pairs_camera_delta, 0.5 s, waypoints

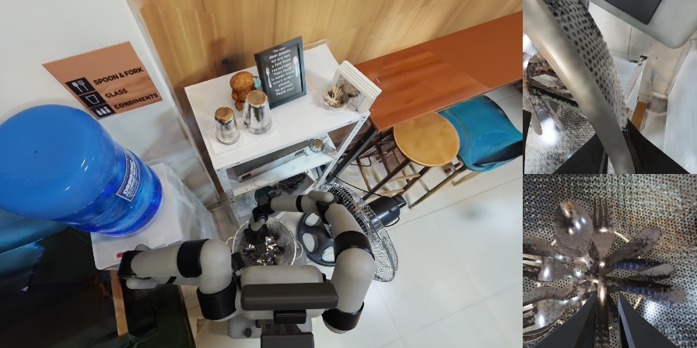R -10 317 1179, 12 77 62, -97 23 -10, 17. L -99 376 1168, 26 5 96, -85 50 20, 11. Camera 680, 1 -36 -93

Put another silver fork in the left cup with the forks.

R: position x=+5 y=+7 z=+8 rotation rx=+0.0 ry=-0.1 rz=-0.1 grip=+2 | L: position x=+0 y=+0 z=+0 rotation rx=+0.0 ry=+0.0 rz=-0.1 grip=-11
